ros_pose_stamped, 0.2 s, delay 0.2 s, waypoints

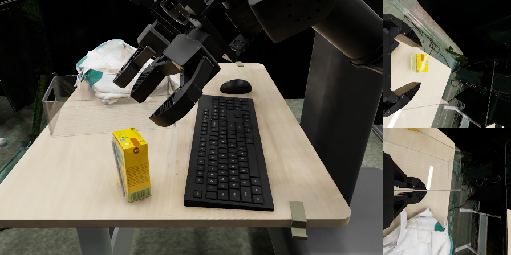R 531 90 97, 65 17 -74, 18 -98 -6, 2. L 449 357 139, 68 32 -66, 44 -90 1, 90. Camera 370 847 378, 0 -88 -47, -100 0 0
right_pose: {position: {x: 0.5307, y: 0.0898, z: 0.0969}, orientation: {x: -0.930, y: -0.075, z: -0.355, w: 0.063}}
right_gripper: {position: 0.0024}
left_pose: {position: {x: 0.4485, y: 0.3571, z: 0.1385}, orientation: {x: -0.888, y: -0.206, z: -0.401, w: 0.088}}
left_gripper: {position: 0.0898}

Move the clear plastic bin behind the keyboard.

right_pose: {position: {x: 0.5379, y: 0.0959, z: 0.0779}, orientation: {x: -0.930, y: -0.070, z: -0.355, w: 0.060}}
right_gripper: {position: 0.0000}
left_pose: {position: {x: 0.4491, y: 0.3601, z: 0.1341}, orientation: {x: -0.887, y: -0.211, z: -0.399, w: 0.095}}
